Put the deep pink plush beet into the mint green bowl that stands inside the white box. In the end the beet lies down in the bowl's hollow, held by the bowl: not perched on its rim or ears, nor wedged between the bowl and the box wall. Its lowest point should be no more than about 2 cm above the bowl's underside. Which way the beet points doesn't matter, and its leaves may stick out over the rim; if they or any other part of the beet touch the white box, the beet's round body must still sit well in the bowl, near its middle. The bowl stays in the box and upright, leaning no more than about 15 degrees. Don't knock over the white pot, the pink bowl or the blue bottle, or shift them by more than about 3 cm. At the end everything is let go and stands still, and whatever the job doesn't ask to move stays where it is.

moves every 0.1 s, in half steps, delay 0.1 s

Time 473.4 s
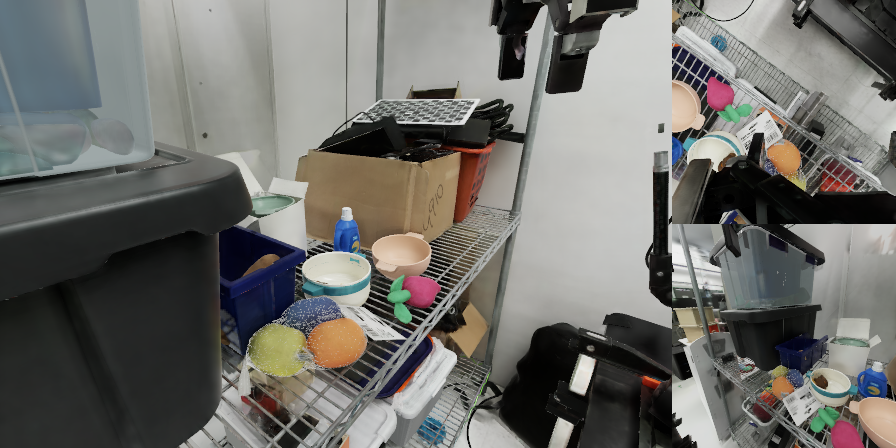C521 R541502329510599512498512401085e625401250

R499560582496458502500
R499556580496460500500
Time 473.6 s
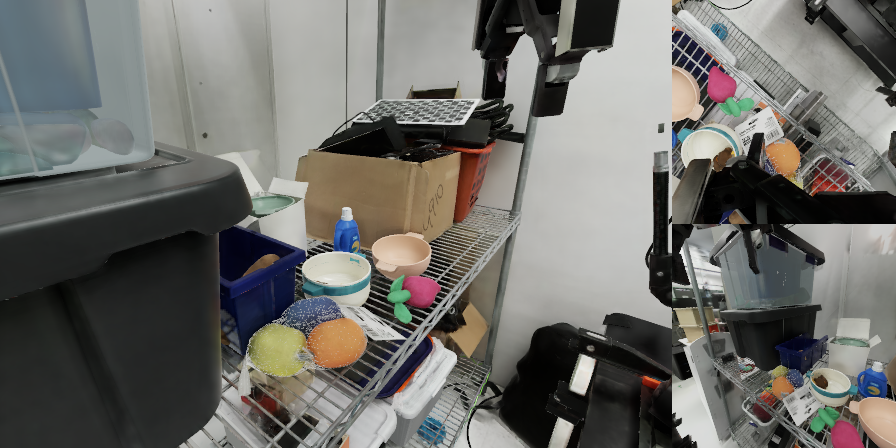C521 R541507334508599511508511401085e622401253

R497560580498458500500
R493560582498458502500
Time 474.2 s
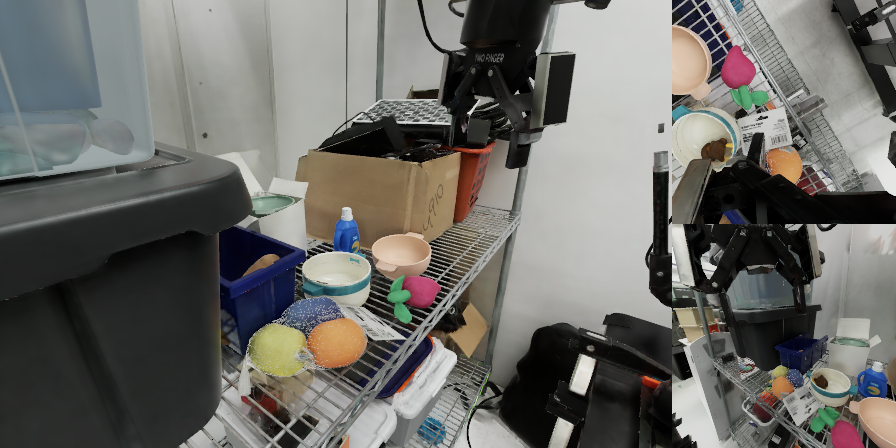C521 R542521350504599511538509408085e612402265

R487564578496460504500
R487568580496460504500
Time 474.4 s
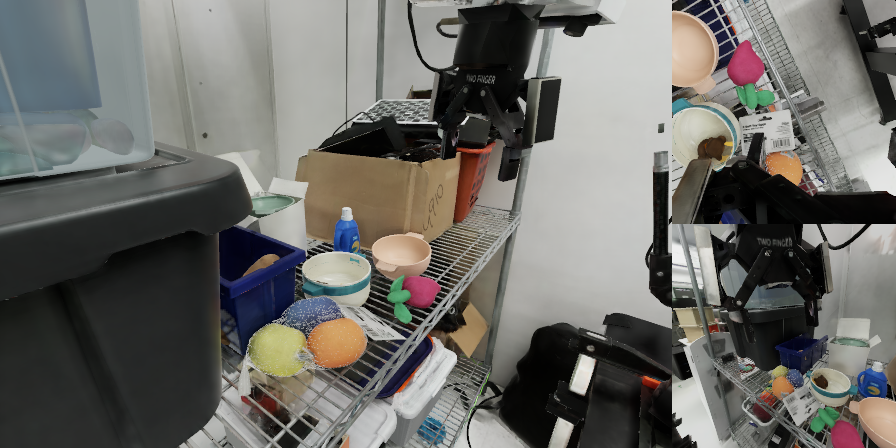C521 R541526355502599511547508412085e608404269

R487564576498462504500
R487568576498460504500
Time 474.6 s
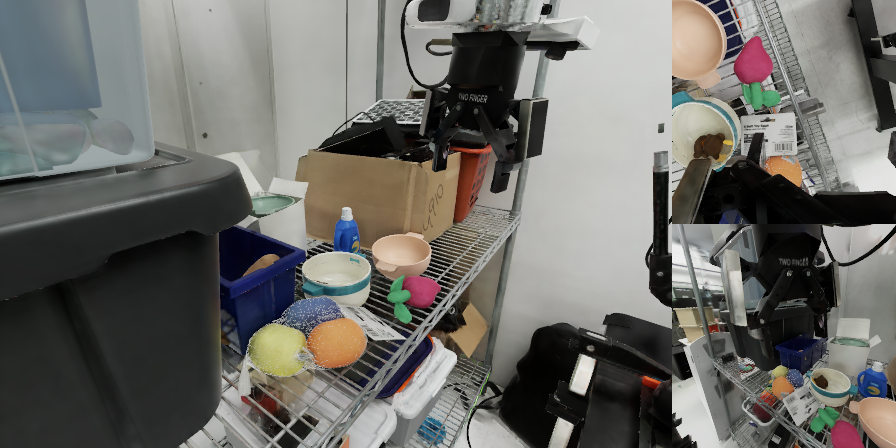C521 R541531359500600510555508417085e604405273

R487572576498458504500
R487570572498460504500
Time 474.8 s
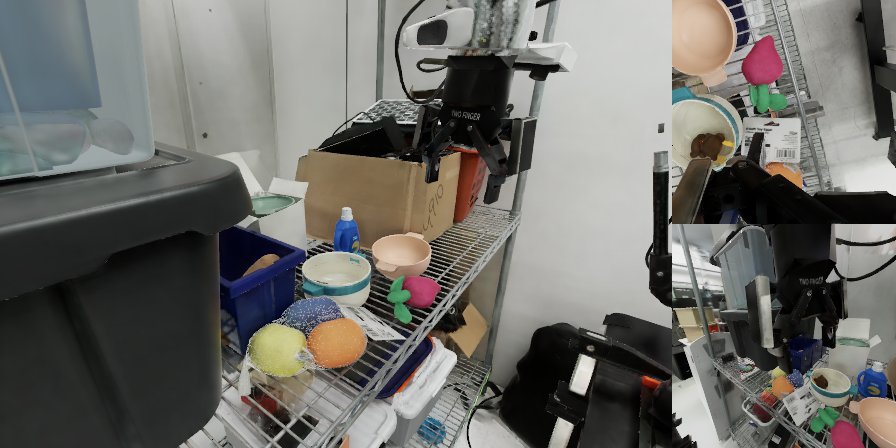C521 R541536364499600509563508423085e601408278

R487574572500460506500
R483578570500460506500
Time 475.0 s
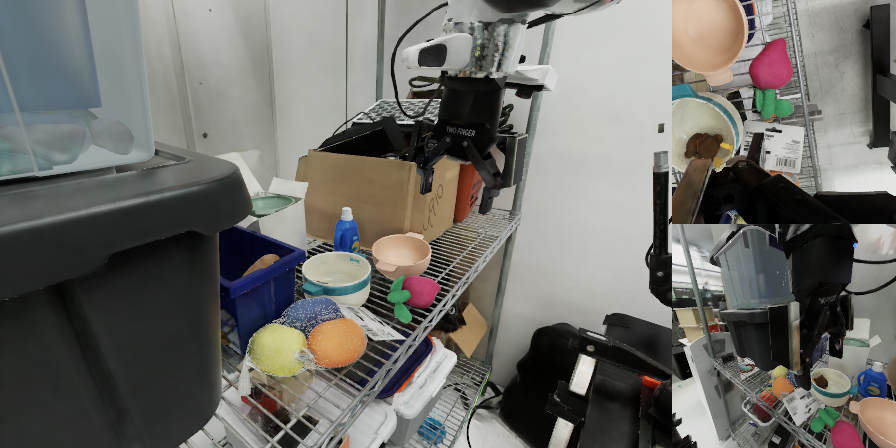C521 R541541368498600509570508429085e598410282

R483576564500460506500
R481578558500460506500
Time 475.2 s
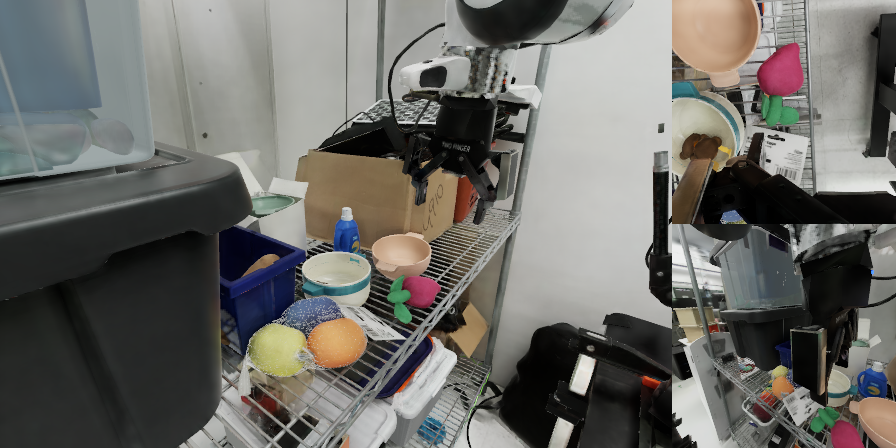C521 R541547372496600509577509436085e595413287

R481576552500464506500
R482568546500466506500
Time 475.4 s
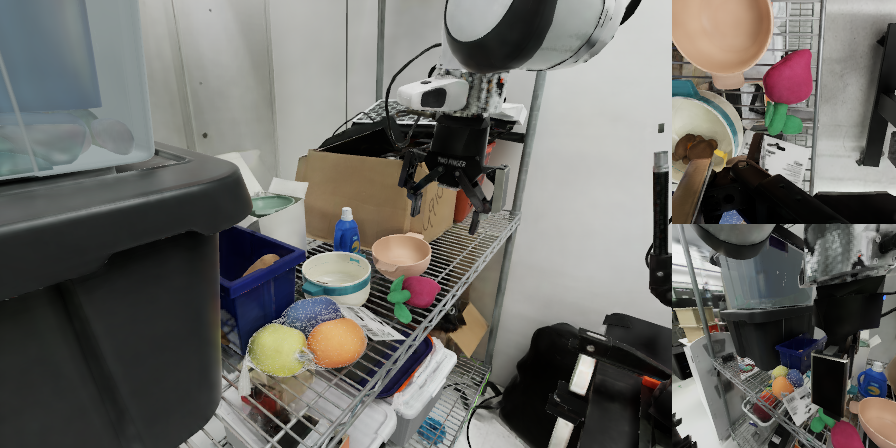C521 R540553375495600508582509444085e593417291

R482558542500472506500
R482548534500476506500
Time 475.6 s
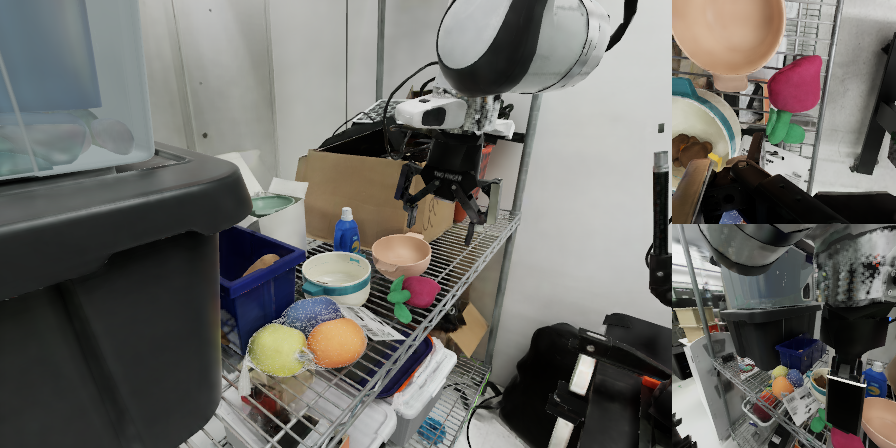C521 R540558377494599508586509450085e592420295

R484538528502478506500
R486532522502482506500
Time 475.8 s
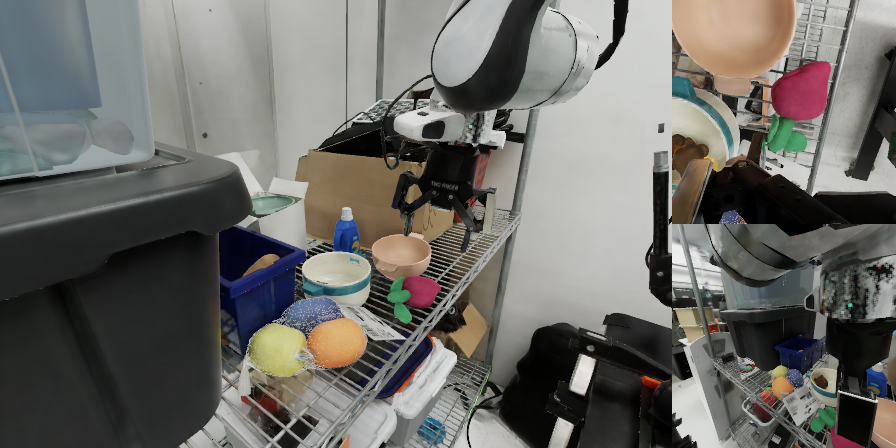C521 R539561378493599508588510453085e591421297

R486526518502484506500
R488522514500486506500
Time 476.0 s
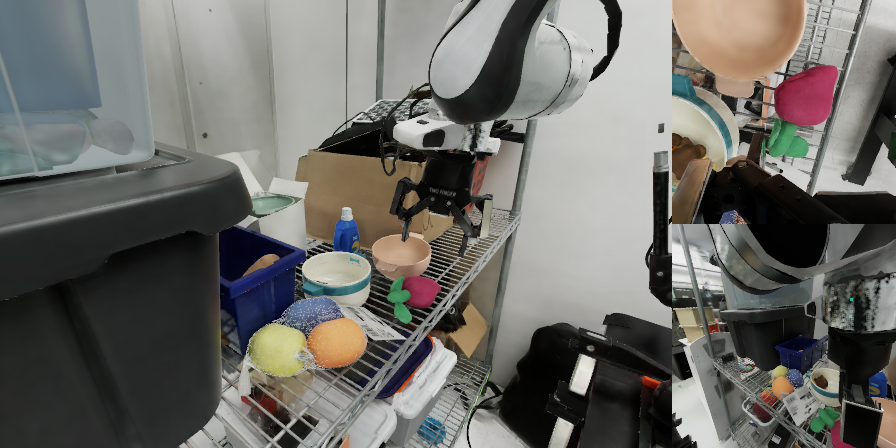C521 R539564379492599508590511458085e591423300

R488518514500488504500
R490518514500488504500
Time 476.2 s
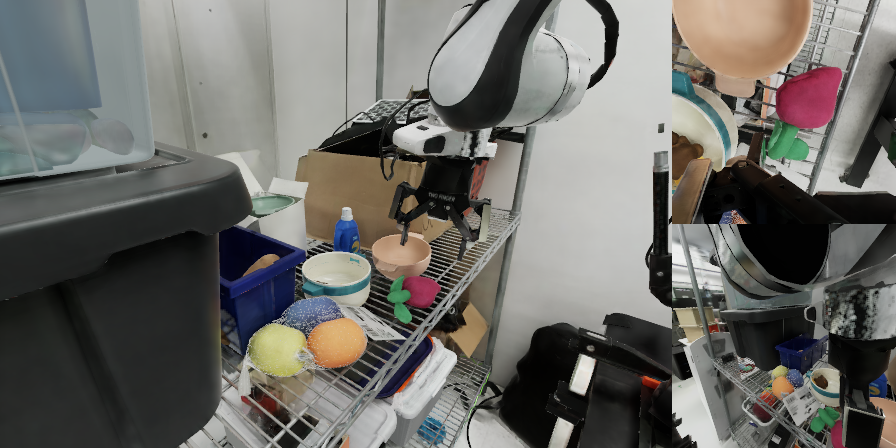C521 R538565379491599507591511460085e591424301

R490518516500490504500
R490512514500492504500
